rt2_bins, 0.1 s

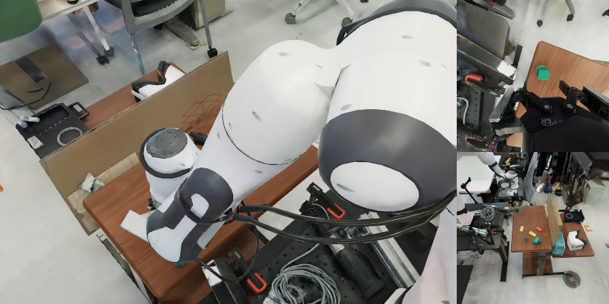R 451 213 93, 1 2 -100, 93 37 1, 82. Camera 52 404 972, 47 -38 -79, -63 -77 0

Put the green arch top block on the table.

0 128 130 127 127 128 126 17
